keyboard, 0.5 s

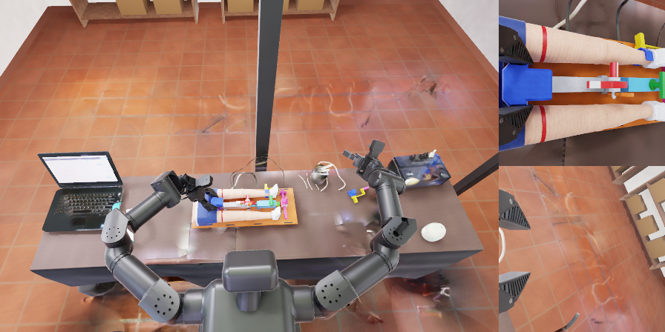R 522 1142 797, -6 61 79, 93 31 -17, 54. L -172 1238 567, 50 87 3, 5 1 -100, 52. Camera 1339, 0 84 54, 100 0 0

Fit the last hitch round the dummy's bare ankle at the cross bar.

R> d35 f79 s112 k6 q21 l9 L> x11
